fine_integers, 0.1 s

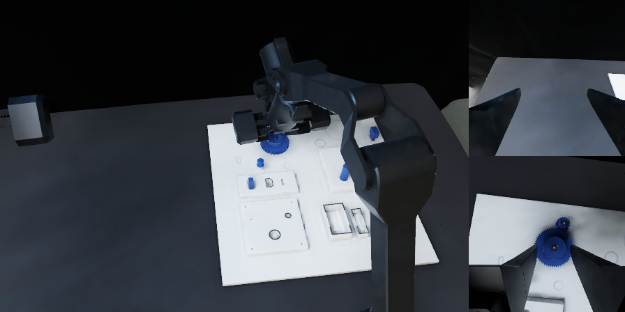R 480 -192 46, 40 2 -91, 8 -100 1, 43. L 352 254 275, 76 1 -65, 2 -100 0, 86. Camera -117 -21 701, 64 -9 -76, -15 -99 -1
48045,-19153,4611,-30699,-1210,-6476,4336,35190,25416,27451,-28432,-267,-13200,8600

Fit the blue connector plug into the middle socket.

47974,-19752,6023,-30675,-1102,-6575,4328,35187,25420,27470,-28421,-278,-13222,8600
